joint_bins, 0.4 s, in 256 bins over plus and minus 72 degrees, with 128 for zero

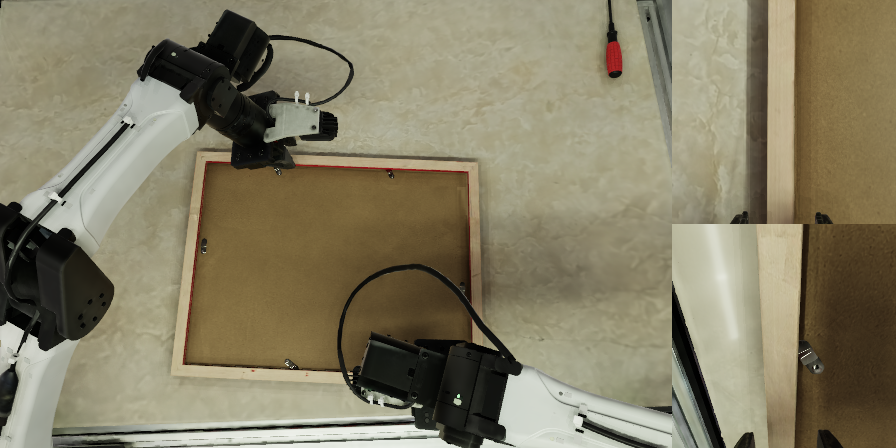R joints 71 102 65 -55 1 -16, 103 -116 45, -1 -3 -100, 100 -7 -1, 33. L joints -29 148 135 -65 25 62, 436 71 49, -5 -46 -89, -100 7 2, 32. Camera 141 9 758, 25 -1 -97, -4 -100 0

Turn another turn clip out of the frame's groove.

128 131 125 133 128 128 86 128 129 124 132 128 129 88
